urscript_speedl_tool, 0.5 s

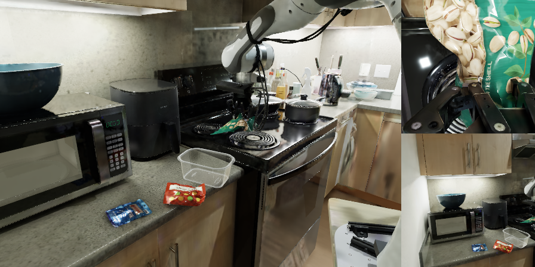R 163 322 1011, -2 100 1, -72 -2 69, 35. Camera 475, 0 34 94, 100 0 0

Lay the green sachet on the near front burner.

speedl(in_tool([-0.115, -0.003, 0.011, 0.00, 0.00, 0.00]), a=5)
rq_move(255)
